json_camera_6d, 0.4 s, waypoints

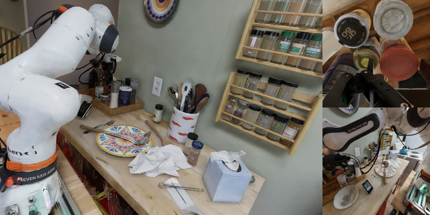R -352 -143 1229, -6 91 42, -46 -40 79, 72. Camera 523, 18 -91 -38
{"arm": {"position": [-0.352, -0.143, 1.229], "rotation": [-0.886, 0.149, -0.439, -0.460, -0.397, 0.794], "gripper": 0.072}}

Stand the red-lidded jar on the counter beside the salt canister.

{"arm": {"position": [-0.353, -0.136, 1.234], "rotation": [-0.887, 0.151, -0.437, -0.458, -0.418, 0.784], "gripper": 0.028}}
